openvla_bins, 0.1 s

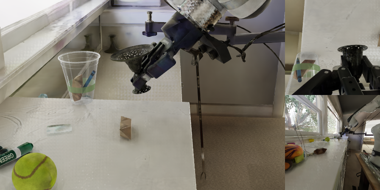R -10 -31 832, -67 73 12, 19 33 -93, 24. Camera 344, 0 -93 -36

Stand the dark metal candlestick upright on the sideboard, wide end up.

128 131 130 127 125 131 0
